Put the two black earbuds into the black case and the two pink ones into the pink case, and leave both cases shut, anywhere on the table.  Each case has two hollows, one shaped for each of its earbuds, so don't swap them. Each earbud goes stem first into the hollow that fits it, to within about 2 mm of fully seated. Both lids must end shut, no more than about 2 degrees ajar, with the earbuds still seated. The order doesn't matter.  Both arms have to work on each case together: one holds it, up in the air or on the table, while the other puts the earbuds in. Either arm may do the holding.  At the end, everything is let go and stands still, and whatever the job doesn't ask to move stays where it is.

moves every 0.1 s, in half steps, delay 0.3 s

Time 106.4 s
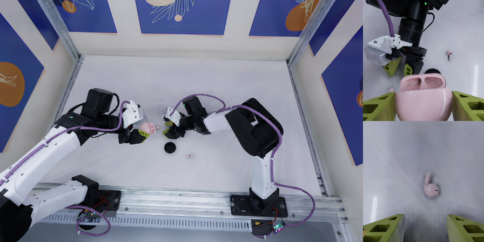C559 R478705361419558510516505598041 L468664339576561522526502404050

R475468517511496515500 L502498504
R484478509509496512500 L502498502
R490486505504496508500 L502498502
R496492500 L502498502
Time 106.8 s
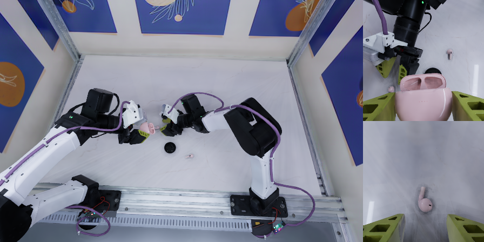C559 R474702364417554513517502599041 L468664339576561522526502404050

R498496500 L502498502
L502498502
L502498502
L502498502
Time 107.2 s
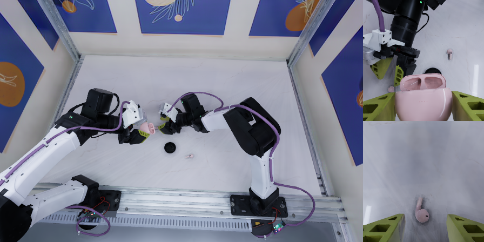C559 R473700364415550513515500599041 L468664339576561522526502404050

L502498502
R492504498 L502498502
R482508497 L502496502
R480514497500502498500 L502496502
R484518495 L502496502
R492520500 L502496502
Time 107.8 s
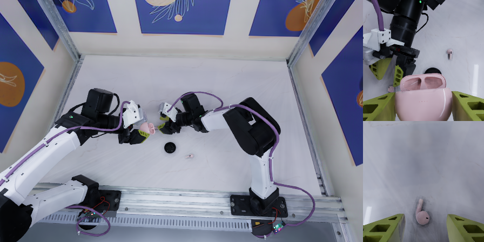C559 R472699364414549512514500599041 L468664339576561522526501404050

R498520506502506498500 L502496502
R500522506502506498500 L502496502
R502516506502506498500 L502496502
R502518504502506498500 L502496502
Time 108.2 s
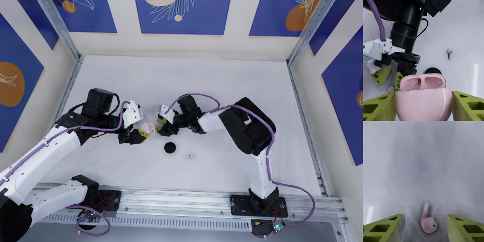C559 R470702363414549510513501599041 L468664339576561522526501404050

R504520504502506496500 L502496502
R504522502502506496500
R506520502500506496500
R506516500500506496500
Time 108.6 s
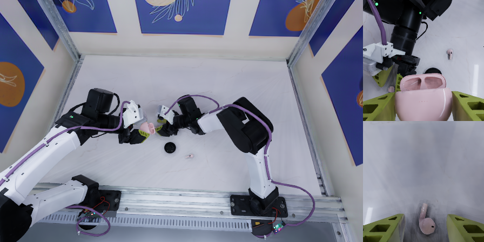C559 R469703364413549511513501599041 L468664339576561522526502404050

R506514500500506496500
R506514500500504494500
R506516498500504494500
R506516498500504494500
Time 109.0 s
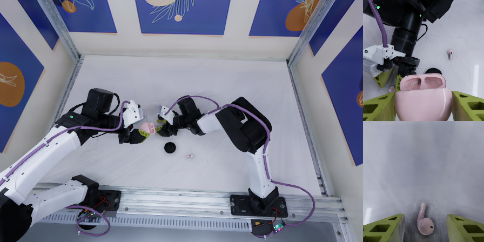C559 R469704364413548511514501599041 L468664339576561522526502404050

R506514496
R506512494
R506510494
R504506496
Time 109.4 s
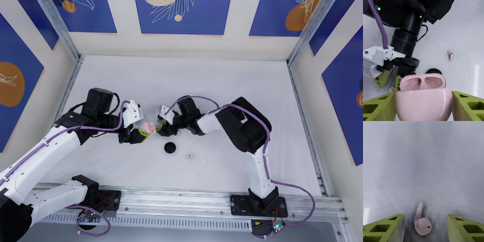C559 R469704365414549513515500599041 L468664340576561522526502404050

R502502496
hold
hold
hold
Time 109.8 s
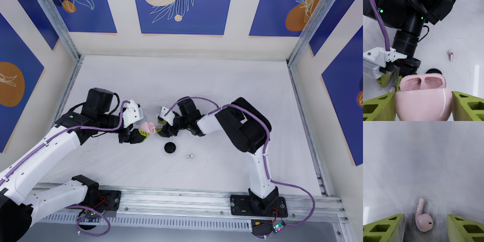C559 R470706364415550514516500599041 L468664340576561522526502404050

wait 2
R500500500500500500495 L500500500500500500506
R500500500500500500495
R500500500500500500492
R500500500500500500492
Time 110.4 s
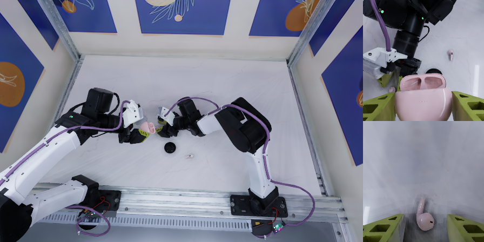C559 R470706364415550514516500599040 L468664340576561522526502404050

R500500500500500500492
R500500500500500500492
R500500500500500500492
R500500500500500500492
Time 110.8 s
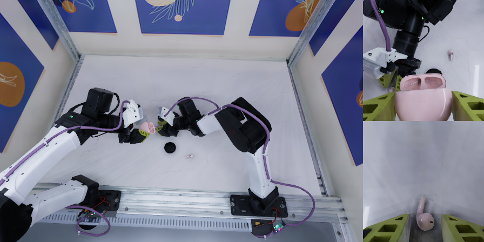C559 R470706364415550514516500599029 L468664340576561522526502404050

R500500500500500500492
R500500500500500500492
R500500500500500500493
R500500500500500500493
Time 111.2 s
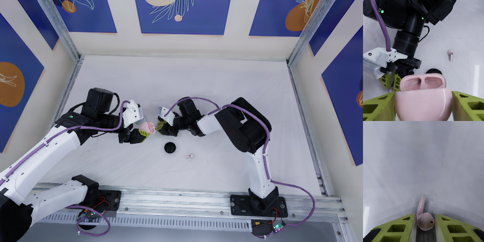C559 R470706364415550514516500599018 L468664340576561522526502404050

R500500500500500500495
R500500500500500500506
R500490500
R500480500
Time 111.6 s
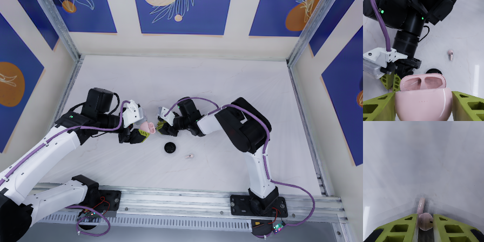C559 R470706364415550514516500599015 L468664340576561522526502404050

R510450499492506502500 L493490512502500498500
R520420499486510505500 L487480523504500496500
R548386502469526512500 L479452557507502486500
R573358508455540518500 L474430579511506479500
R593356511439552523500 L487414601515510471500
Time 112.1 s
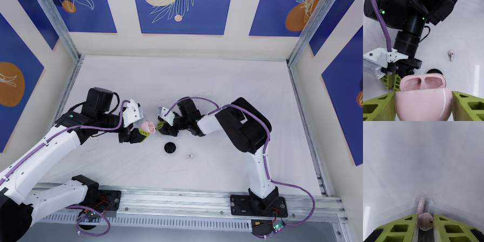C559 R470705363415551513517502599015 L468663341576560523527503404050

R605366511429556526500 L505408602516516465500
R606384503421558526500 L535410600518522459500
R606394493417556526500 L553408605522522453500
R606400491415556528500 L575416596521524451500
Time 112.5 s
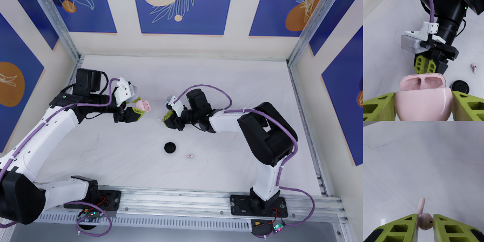C559 R480687364415548521534522591015 L464652358581551530531506405050

R606404489415558528500 L591422587519522451500
R607412486413558528500 L608436571519524451500
R605416485413558528500 L623446554520526453500
R603412487415558530500 L634462537520526455500
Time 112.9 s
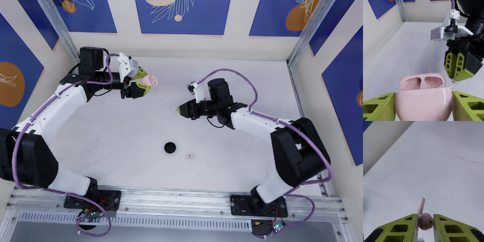C559 R496671367417546531554555564015 L471641377591531527525509404050

R602402489420558532500 L640470529520524455500
R601402487424556532500 L649482512520522455500
R601408483424556532500 L652492502518522455500
R599418479422556532500 L652504490518520457500
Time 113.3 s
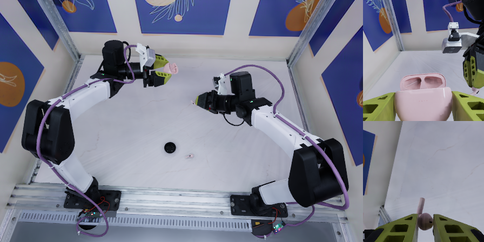C559 R513661367422550538559579517015 L491639387598509517515511402050

R599426473422556532500 L647514484516516459500
R595432469422556532500 L639524475514514461500
R593440469422554532500 L633532471510512463500
R583456470424550532500 L619538470506508468500
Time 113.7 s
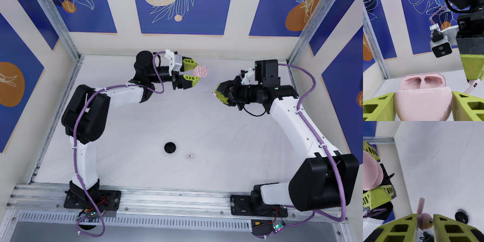C559 R530650370428555543546584470015 L518643386600490499501517401050

R575470470425546530500 L607542472505506472500
R560478467433540527500 L585538480501502478500
R552476467441534525500 L571534486497500482500
R539482470453528522500 L554528495495498488500
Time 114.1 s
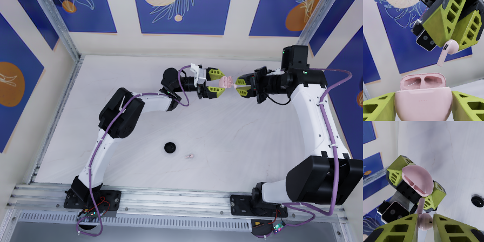C559 R546642371435561546521572434015 L541651379596476485492525404050

R531488474459524520500 L544526502493496490500
R513504477469518518500 L530526506492494494500
R501512486479512515500 L522526509488492497500
R495514488487508511500 L515524511488492499500
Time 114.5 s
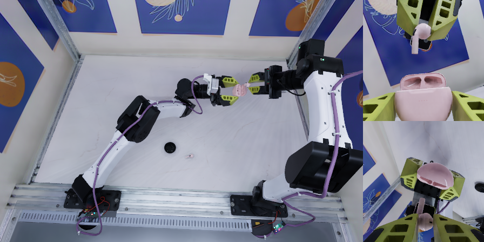C559 R556641370438566541502555416015 L552655375592469479488530405050

R493516488489506511500 L511522513488492499500
R496504492494504508500 L511520513488492501500
R498494496500504506500 L511522511488492501500
R498488496 L511524511488494501500
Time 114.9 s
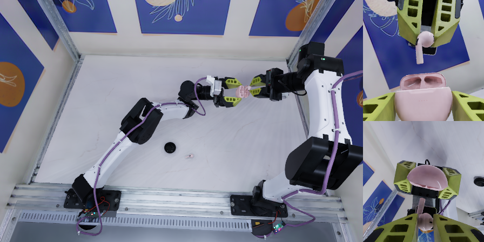C559 R557644369437568538495545411015 L554655374592467478489531406050

R498488496 L509524510490494501500
R498486494 L506520508492496502500
R498484494 L502506506
R498486494
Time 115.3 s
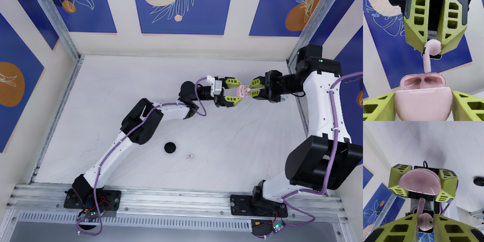C559 R557646369437568537494543410015 L555656375592466481491529405050

R498486494
R498488494
R498488494
R500492494
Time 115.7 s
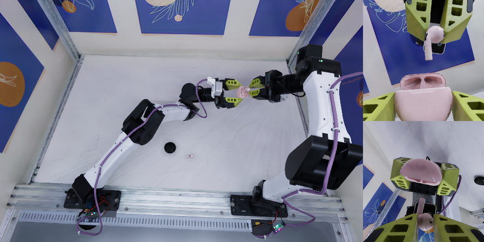C559 R556646369436567537493543410015 L556658376592465483492527404050

R500494496
hold
hold
hold
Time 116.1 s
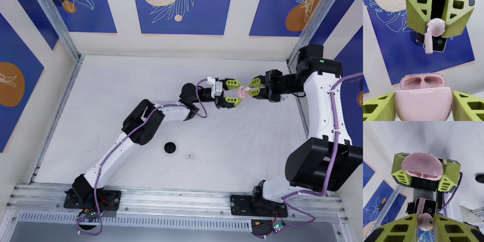C559 R556644369436566538493545411015 L556658376592465483492527404050

hold
hold
L498498498
R504510502498500502500 L498496498
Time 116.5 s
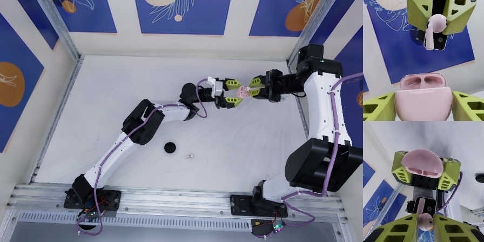C559 R556644369436566538493545411015 L556658376593466483492526404050

R506520508498502504500 L498496498
R505528510498502506500 L498496498
R503534510496502508500 L498496498
R503528516500502506500 L498494498
R503524520504502506500 L498494498
R503518520 L498492498
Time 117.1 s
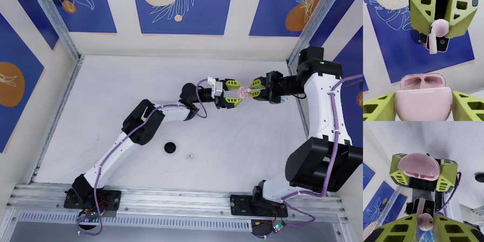C559 R556646368435566538491542410015 L556659376593466483492526404050

R501520518 L500492498
R499518518 L500492498
R497522516 L500492498
R497516514 L500492500
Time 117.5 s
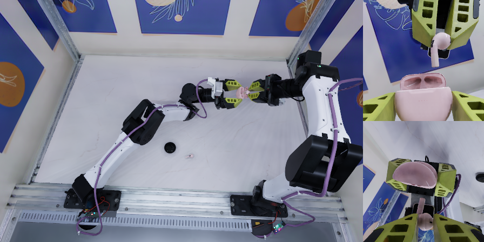C559 R557649369434564538489542410015 L556659376593467483492526404050

R497512514 L498492500
R497508512 L498492500
R497508510 L500492498
R497508510 L500492498
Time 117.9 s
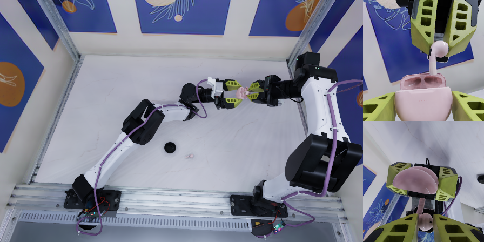C559 R557650369434564539488542410015 L556659376593467483492526404050

R497508510 L500492500
R498508508 L498492500
R498508506 L500494500
R498506504 L500494500
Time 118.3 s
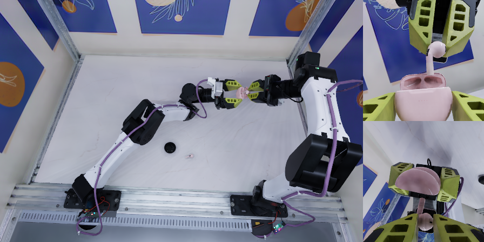C559 R557650370434564539488543410015 L556659375593467483492526404050

R498506502
R498504502
R498506500
R498504500
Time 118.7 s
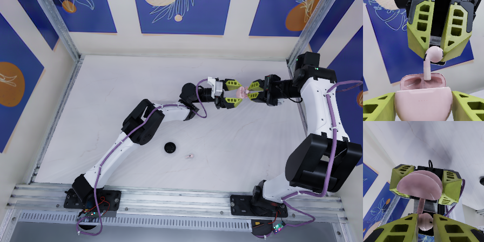C559 R557651371434563540488544411015 L556659375593466483492526404050

R498504500
R498504500
hold
hold
hold
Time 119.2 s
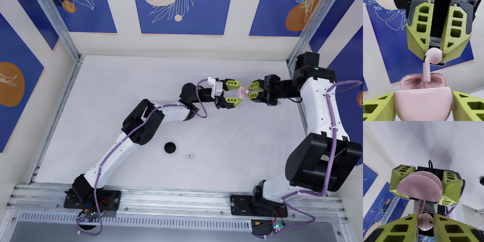C559 R557651371434563540488544411015 L556659375593466483492526404050

hold
R498502500498498502500
R498504500
R496506500
R496504498
R496502498500500502500
R496502500
R496500502
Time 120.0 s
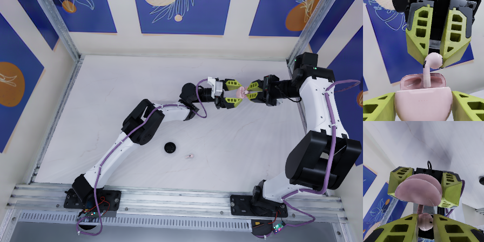C559 R556652371433563539488542410015 L556659375593466483492526404050

R496500504
R496498504
R498498504
R498496502
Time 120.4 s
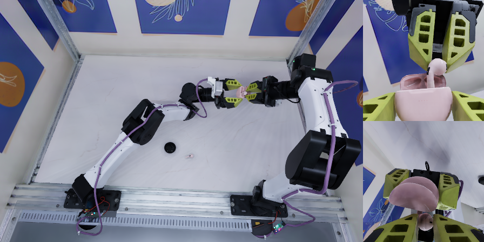C559 R556653371432563538488541410015 L556658375593466483492526404050

R500496502
R500496502
R500496500
R500496500
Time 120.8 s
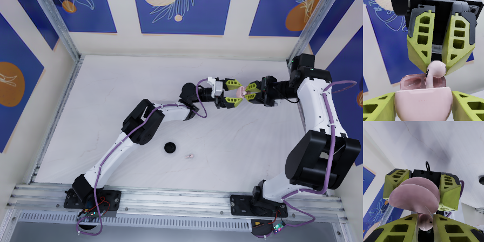C559 R555654371432563538488541410015 L556658375593466483492526404050

hold
R500494500
R500496500
R500496500
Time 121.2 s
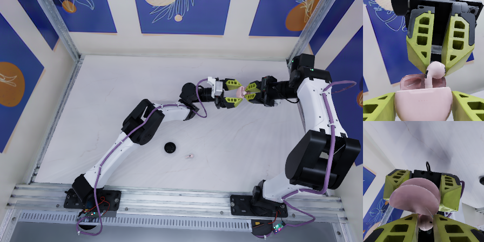C559 R555654372432563538488542410015 L556658375593466483492526404050

R500496498
R500496498
R500496498
R498496498502498500500
R496498500504498498500
R494502500
R494506502
R496508502
R496508502
R496508502
R496508502
R496506500
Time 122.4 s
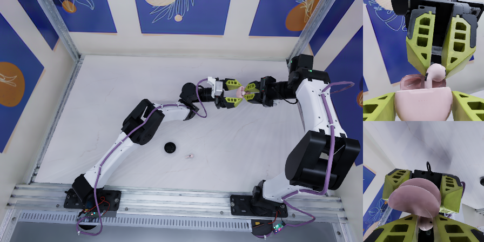C559 R555654372432562539488543411015 L556658376593466483492526404050

R498506498 L500500496
R498506498 L500498496
R498506498 L500498496
R498506498
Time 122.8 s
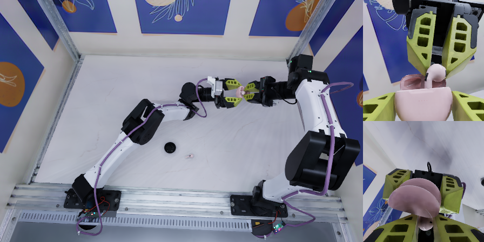C559 R554654372432562539488544411015 L556659376593467483492526404050

R498506498 L500500496
R498506498
R498506498 L500500496
R498506498 L502500496
R498506498 L502500496
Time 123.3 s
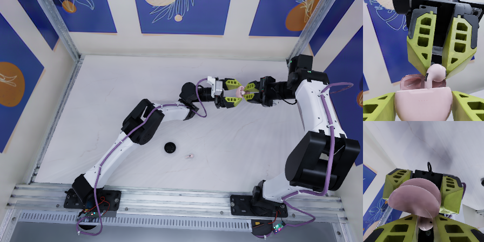C559 R554654372432562540488544411015 L556659376593467483492526404050

R500506498 L502500496
R500506498 L502498496
R500506498498498500514 L502500496
R500506498498498500505 L502500496
hold
R508500502500502500495
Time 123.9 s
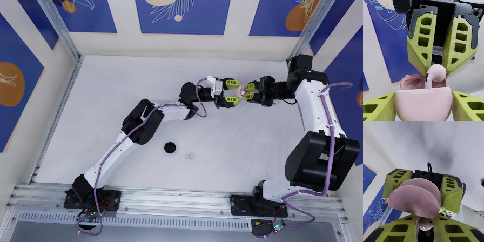C559 R554655372432562540489544411017 L556658376593466483492526404050

R508498504
R508498504
R508498504
R506496504
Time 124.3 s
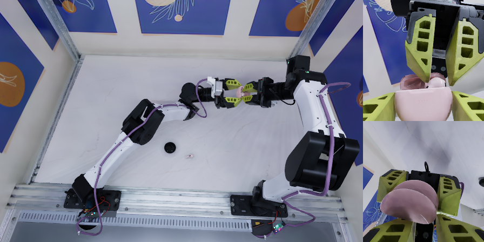C559 R553655372432562538490543410020 L556658376592466483492527404050

R506492502
R512478497
R518462495 L500502500
R517446489510492499500 L496502504
R509438482518484499500 L493502512
R484458469534466498500 L485502521500496500500
R464474460550452499500 L481502527
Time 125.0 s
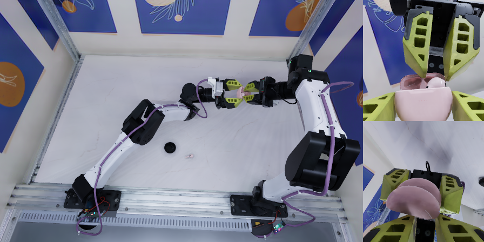C559 R555653371432563539490544411020 L556658375592466482491527404050

R449486453564440501500 L476504533498494500500
R441492449574434500500 L474504535498492502500
R437488451584430500500 L470504544498492502500
R436488457592428499500 L467506550498490502500
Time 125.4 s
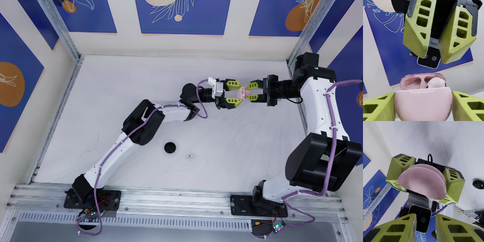C559 R554650368428559537504556417020 L556658374592466482491527404050

R432492459596426501500 L463506552498490502500
R434496459598426501500 L465506550498490502500
R436502459598428501500 L464506546498490502500
R438508459596428503500 L466506546496490502500
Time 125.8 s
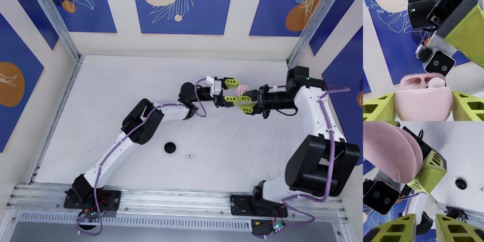C559 R547655360418550528527577442020 L554658377592465484493527404050

R440520459592428503500 L466506544496490502500
R440530461590428505500 L464506546496490502500
R442540455584428506500 L464506548496490502500
R441542449580428506500 L462504548498490502500
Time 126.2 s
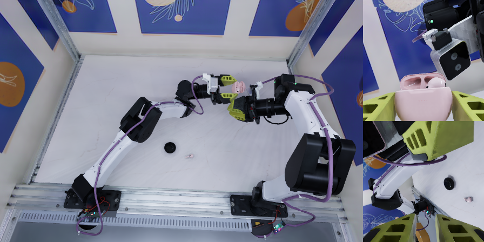C559 R538658354411543516542590492020 L552658381593465486496528404050

R441546449580430506500 L462504548498490502500
R443550447578430504500 L464504546496490502500
R445558449578432504500 L464504546496490502500
R450566457580432502500 L464504544496490502500
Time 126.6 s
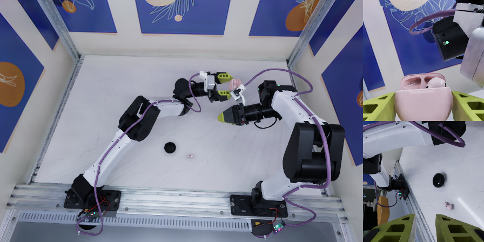C559 R530666349409541500537582543020 L549658385593465489499527404050

R452574462582434500500 L464504546496490502500
R454580466582434500500 L464504546496490502500
R456578470578438500500 L464504546496490502500
R461576476572442500500 L466504544496490502500
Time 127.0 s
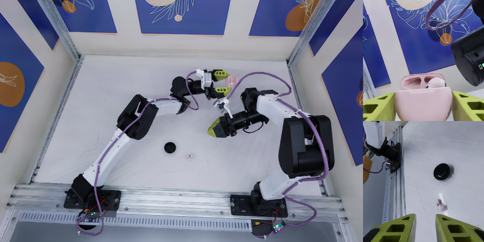C559 R521676340412544482514560578020 L546658389593465492502528404050

R465570480564450501500 L468504542496492502500
R469564486558456501500 L470504540496492502500
R473556487548464502500 L472504537496492502500
R476552491542468502500 L474504535496492502500
